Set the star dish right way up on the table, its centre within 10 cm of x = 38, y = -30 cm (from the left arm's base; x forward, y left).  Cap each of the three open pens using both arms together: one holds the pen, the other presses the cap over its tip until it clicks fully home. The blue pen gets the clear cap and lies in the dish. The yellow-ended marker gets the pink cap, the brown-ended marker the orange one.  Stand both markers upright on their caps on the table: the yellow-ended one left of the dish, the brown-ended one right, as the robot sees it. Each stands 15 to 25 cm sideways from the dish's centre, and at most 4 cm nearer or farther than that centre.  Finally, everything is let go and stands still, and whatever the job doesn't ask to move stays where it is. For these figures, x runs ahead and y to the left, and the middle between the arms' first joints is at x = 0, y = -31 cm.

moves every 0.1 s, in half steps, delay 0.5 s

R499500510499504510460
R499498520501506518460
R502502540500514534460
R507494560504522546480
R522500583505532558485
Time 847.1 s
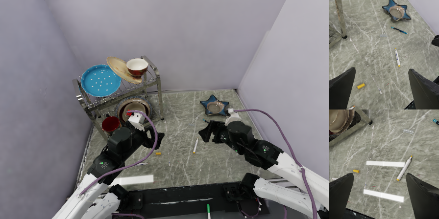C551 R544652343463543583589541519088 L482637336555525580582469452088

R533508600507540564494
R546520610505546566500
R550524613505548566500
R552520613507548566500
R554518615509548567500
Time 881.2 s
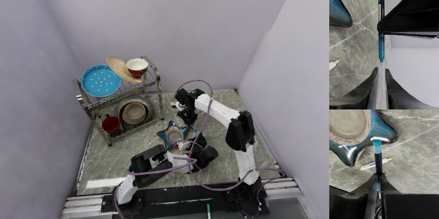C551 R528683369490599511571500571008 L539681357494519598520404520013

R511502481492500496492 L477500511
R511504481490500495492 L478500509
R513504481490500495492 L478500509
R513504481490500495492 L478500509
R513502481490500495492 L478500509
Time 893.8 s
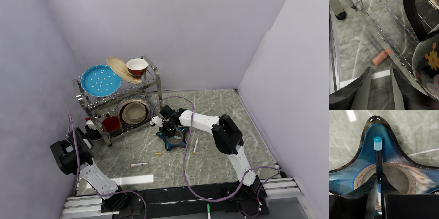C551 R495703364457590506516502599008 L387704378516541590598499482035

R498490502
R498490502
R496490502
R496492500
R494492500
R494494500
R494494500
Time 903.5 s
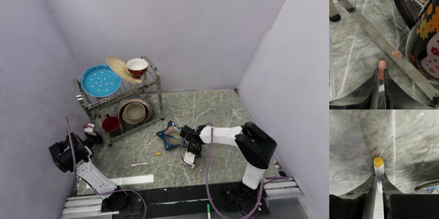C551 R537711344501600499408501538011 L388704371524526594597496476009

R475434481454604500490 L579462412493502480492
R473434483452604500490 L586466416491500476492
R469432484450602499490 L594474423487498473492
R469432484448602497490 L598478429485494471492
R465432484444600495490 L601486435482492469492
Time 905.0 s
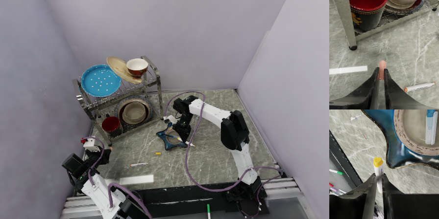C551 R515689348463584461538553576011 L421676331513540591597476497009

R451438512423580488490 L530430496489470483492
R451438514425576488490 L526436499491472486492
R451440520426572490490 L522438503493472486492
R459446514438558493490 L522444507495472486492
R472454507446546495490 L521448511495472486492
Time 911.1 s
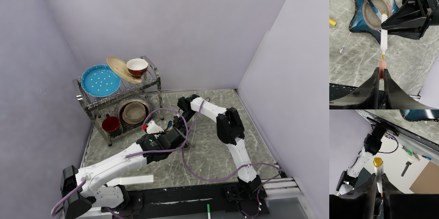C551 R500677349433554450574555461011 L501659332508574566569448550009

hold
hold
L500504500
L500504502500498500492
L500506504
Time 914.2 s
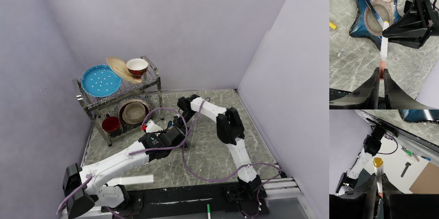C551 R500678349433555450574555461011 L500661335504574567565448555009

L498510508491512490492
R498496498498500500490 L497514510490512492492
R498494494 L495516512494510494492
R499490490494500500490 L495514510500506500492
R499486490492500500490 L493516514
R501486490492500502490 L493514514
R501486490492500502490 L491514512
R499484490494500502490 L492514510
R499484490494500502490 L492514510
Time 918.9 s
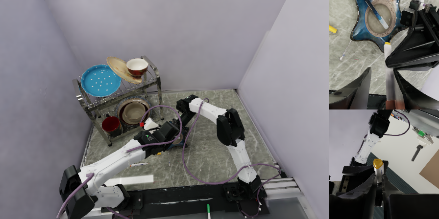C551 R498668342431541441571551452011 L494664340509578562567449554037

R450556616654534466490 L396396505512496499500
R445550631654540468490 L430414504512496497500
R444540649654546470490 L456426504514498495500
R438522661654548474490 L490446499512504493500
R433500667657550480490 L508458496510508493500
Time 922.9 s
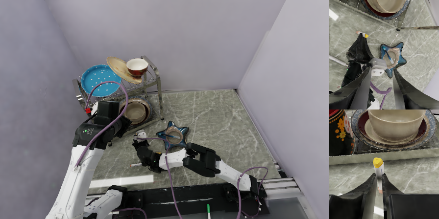C551 R451689359462501592592501538011 L449635344490572569559448562037

R496502494
R496502494
R496502494
R496502494
R496502494
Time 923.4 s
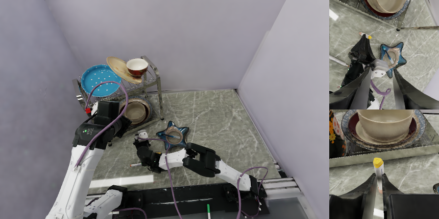C551 R453689360467501594594501533011 L449635344490572569559448562037

R496502496
R498502496
hold
R498510498494498496490
R498518500490498494490
R498518504486498491490
R496516504484496491490
R494508504486496493490
R494500506488496497490
R494500504490496497490
R494500504492496498490
R496500502492496498490
R496500502494496498490
R496500502494496498490
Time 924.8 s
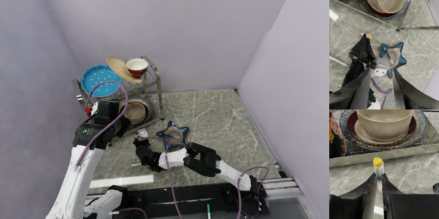C551 R453689361468504595595501532011 L449635344490572569559449562037

R496500502494496498490
R496500502494496498490
R496500500
R496500500
hold
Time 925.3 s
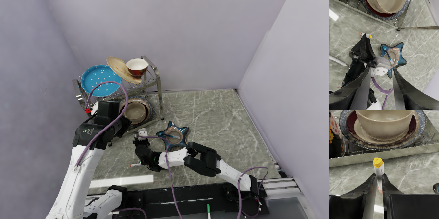C551 R453689361468505595595501532011 L449635344490572569559449562037

R496500498
hold
hold
R498500498500500500527
R498500498500500500527
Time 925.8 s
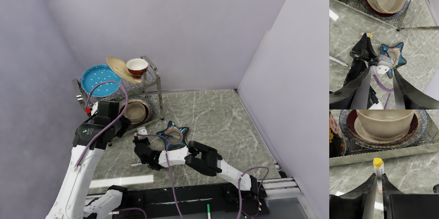C551 R453689362467508594594501533011 L449635344490572569559449562037

R498498498502500500524
R494476502505502514500
R498460492507504518500 L501508482490498495500
R507454482507506520500 L502518466480496491500
R515456451501494512500 L501528438465490478500
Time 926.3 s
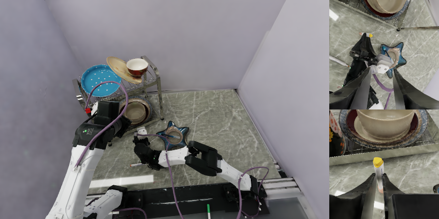C551 R453692361466512593594495535035 L449635344490572569559449562037

R520444423496482508500 L504540414451484470500
R533436406484458495500 L499556406444476459500
R537426402473438487500 L499568406440470455500
R550434416463426478500 L498592422444466453500
R562458431460422468500 L499614434448464453500
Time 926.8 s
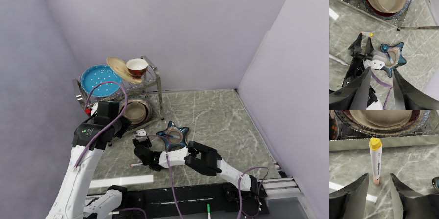C551 R456698358466516593593490536037 L449635342490574567557449565037

R569484445456420460500 L507644446450464455500
R575502452456416450500 L512652461454462456500
R566502453457414448500 L519656481462464458500
R558496453454412450500 L522656497468462460500
R534478464458414456500 L526658505472464463500
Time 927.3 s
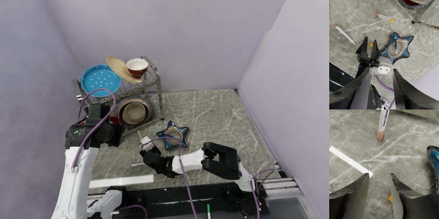C551 R468697339444542571572483567037 L444645331496589545531458585037

R511456479460416464500 L528660507472464463500
R478458505473432479500 L526648497472470469500
R465480520483446485500 L523634489473476473500
R469504522492466494500 L521598475477484481500
R467506524500480502500 L518572463477490485500
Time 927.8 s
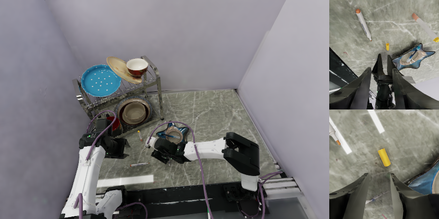C551 R485703333446581524531492595037 L445675326507597521503478598037

R471494521505490510500 L516540465483494487500
R469480524507494514500 L516524467485496489500
R467470526509494516500 L516518469487496489500
R465470526509494516500 L516516465485496489500
R465470526509494516500 L516516463485498489500
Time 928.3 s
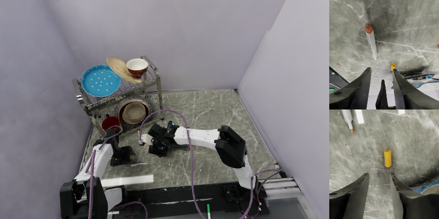C551 R482702335455589498504504600037 L447698325516598508489494599037

R467470526509496516500 L516516463485498489500
R471474523509496516500 L514514467485498489500
R477482517507498512500 L509508474488498493500
R483488511505498510500 L505502484492498496500
R488490505504500506500 L503500488
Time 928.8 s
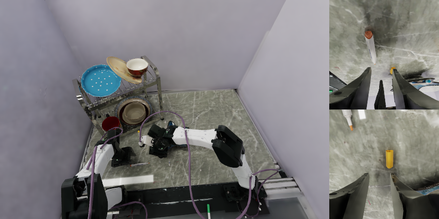C551 R481702335455589497503505600037 L447699325516598508488494599037

R492492504 L500500492
R496494502
R498494500
R500496500
hold
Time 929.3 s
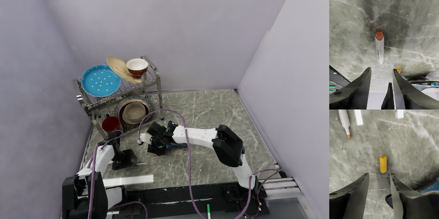C551 R478700337450587499501501600037 L449701322520598503487499599037

hold
hold
hold
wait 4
R494506506502500504500 L497512516506502502500
R486516509504502508500 L496524530512504503500
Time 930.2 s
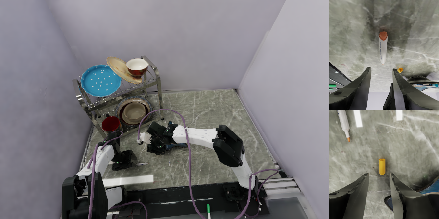C551 R477700338449586500501501600037 L449701321521598503487500599037

R490534507504502506500 L497542524510506503500
R498556504 L497554518506504502500
R512570497498502496500 L499550510504504500500
R518574493494502492500 L500542508502504500500
R518566493495502490500 L500528508
R518562493495502490500 L500520506502504500500
R520554493495502490500 L500512506
R520550493495502490500 L500508506
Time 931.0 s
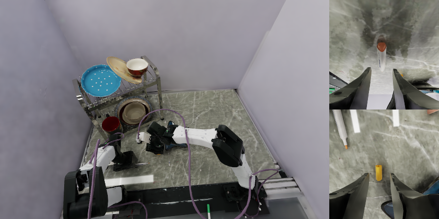C551 R475701339445583502501498600037 L449708321521598502487501599037

R518546493495502490500 L500506508
R518546493495502490500 L500506506
R518546493495502490500 L500504506
R518544493495502490500 L500504506
R518538493496502492500 L500504506
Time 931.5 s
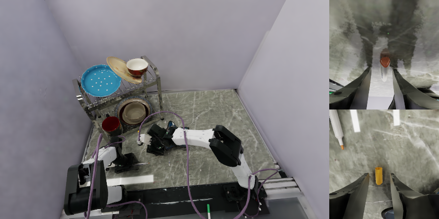C551 R475704339445584502501499600037 L449711321521598501487502599037

R514526495496502494500 L500504504
R506510498 L498502504
R504504500
R504504500
R504504500
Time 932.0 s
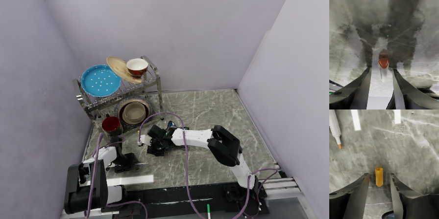C551 R477709338448586500501500600037 L449711321521598501488501599037

R504504500
R504504500
R504504500
R504504500
R504502500
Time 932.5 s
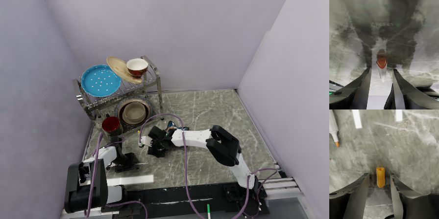C551 R477709338448586500502501600037 L449712322522597502489500599037

R504504500
R504504500
R504504500500500498463 L498502500498500502463
R504504500500500498463 L498502500498500502463
R504504496498498498476 L498502498498500502476
R503502490498498498490 L498502494498500504489
R502504492498498498490 L498502494496500504489
R502504492500498498490 L496502494496500504489
R507492488496498496490 L497488480490500503490
R513480485494500494490 L500476466484500501490
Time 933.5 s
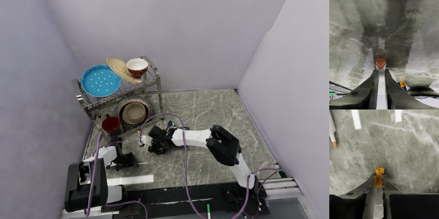C551 R477709339448585501502500600011 L449712322523597503489500599011

R497440490491510514490 L505448478494506506490
R482402493488518533490 L510422501505512510490
R492366492481532561490 L530396542533528516490
R494330498478540587490 L547384566551542519490
R504310506479544607490 L565388569557552519490
R501296512482542619490 L569394570559554519490
R512316505486532619490 L572398572559558519490
R524334495488522616490 L576398578563562519490
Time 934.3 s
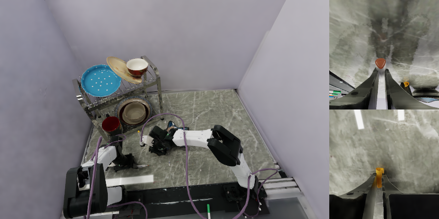C551 R481709336447585499509507599011 L449705321516599502496499600011

R532358492493512606490 L582396584569566518490
R536370492497506600490 L588394591575568516490
R530390498502502584490 L592396591577570516490
R528406497504500570490 L596396591577570514490
R514424507505500550490 L598402587575568512490
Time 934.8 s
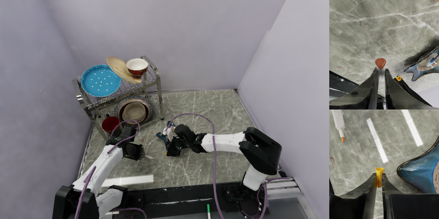C551 R496695332416554508530534589011 L463688330508596527535472589011

R505448512500500534490 L600406583573566512490
R487440523507498526490 L591418569562554505490
R474428533515498523490 L581426556554542501490
R473428529519496521490 L564444535538528494490
R473428529519496519490 L553458515526518491490
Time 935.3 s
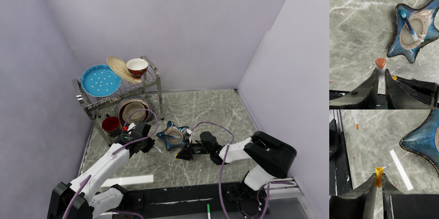C551 R508693329404525512525555580011 L478677341515583553571453552011

R475434525519496519490 L540464510518512491490
R479440521517498517490 L529468512514508491490
R481440519517498517490 L521470515514504491490
R481440521517498517490 L519468515515504489490
R481444519515498517490 L521466515515504489490
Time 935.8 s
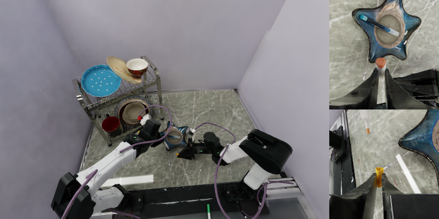C551 R508692330403522513523559578011 L489674345524573564584451524011

R485452513513498515490 L521466513513504489490
R494466508509498510490 L519470511510504491490
R498482502506500504490 L514474507508504492490
R500494502 L510478505506504492490
L508482502504502494490
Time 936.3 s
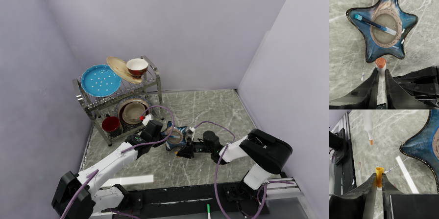C551 R506689332402518512521557579011 L490673345525572565584451522011

R500506500 L506486500
R500508500 L504492498
R500508500 L502496498
R500506500 L502496498
R500506500
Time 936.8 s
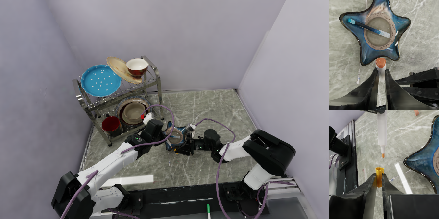C551 R505684333402512512517554582011 L492671347528568568583448519011

R500506498
R500506498
R500506498
R500506500
R502506500 L498504498
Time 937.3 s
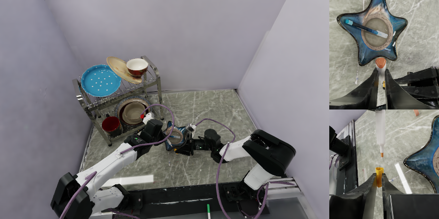C551 R505684333402512512517554582011 L492670347529568568583447518011

R502506500 L498504498
R500506500 L498504498
R498506502 L498504498
R496504506498498496490 L498504498
R494504508
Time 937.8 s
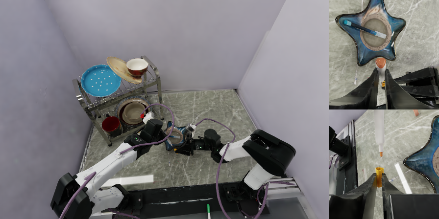C551 R505684333402513513518554582011 L493669347529567568582446518011

R494502508
R494502504
R494500504
R494498506
R494498506504496500490
R496498504
hold
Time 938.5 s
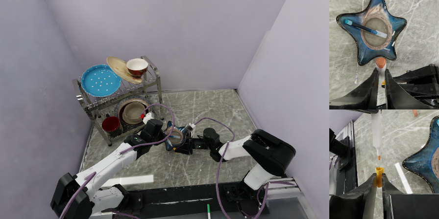C551 R504683334402514513518555581011 L492670347529568568583447518011

hold
R498504500
hold
R500504500
R500504498
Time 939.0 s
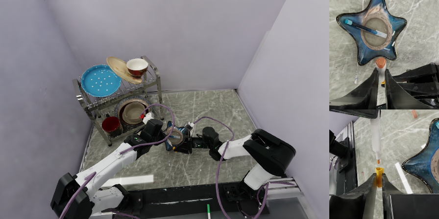C551 R504683335402514513518555581011 L492670347529568568583447518011

hold
hold
hold
hold
hold
hold
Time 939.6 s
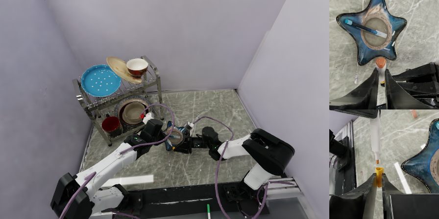C551 R503683335402514512518554582011 L492670347529568568583447518011

R500498498
R500498496498500500490
R500498496
hold
R498496500
R496494502500500502490
R496494504
R494494504
R494494504
R494494504
R494494504500500502490
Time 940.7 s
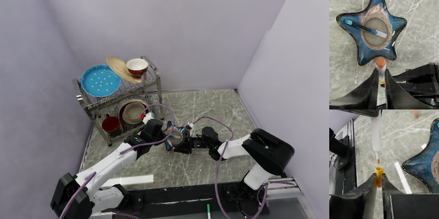C551 R503683335402514511517554583011 L492670347529568568583447518011

R494496504
R494496504
R492494504500500502490
R494494502
hold
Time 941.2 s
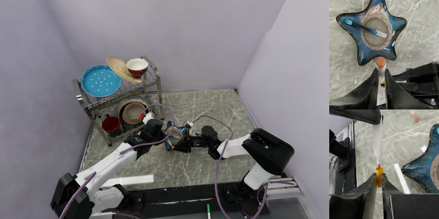C551 R502681336401513511516553583011 L492670347529568568583447518011

hold
hold
R498502500
R498504500496500498490
R496498504
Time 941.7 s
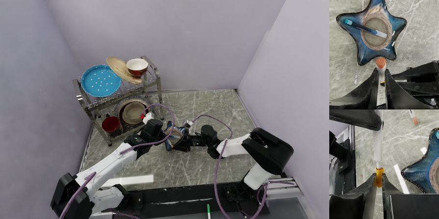C551 R501681337401512511516552584011 L492670347529568568583447518011

R492490506
R490484509500502500490 L500506496498502502490
R489478513504504502490 L502510492496502502490
R491474516506506504490 L503514488494504502490
R491470520506506506490 L503518484490506501490
R491470518508506506490 L505518484490506501490
R491472516508506506490 L505518484492506502490
R493472516508506506490 L505518482490506501490
